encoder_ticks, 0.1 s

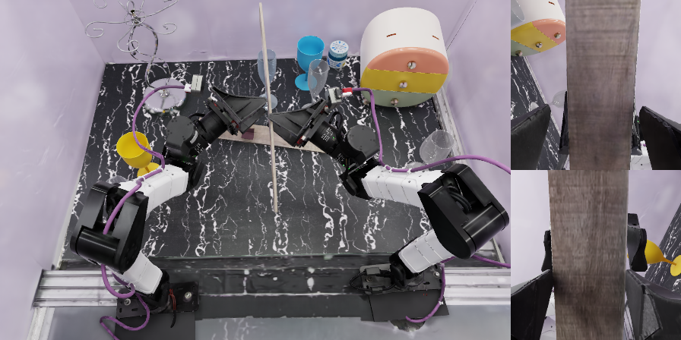R joints 30 86 35 67 -19 78, 318 -17 283, 62 74 25, 39 -1 -92, 69. L joints -25 92 46 61 29 -79, 354 16 292, 56 -80 22, -38 -1 92, 89. Camera -174 47 962, 47 -1 -88, -8 -100 -3
2389,3022,2444,2809,1830,2939,69,1759,3094,2572,2740,2378,1153,89

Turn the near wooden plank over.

2389,3022,2444,2809,1830,2939,51,1746,3101,2595,2730,2362,1163,89
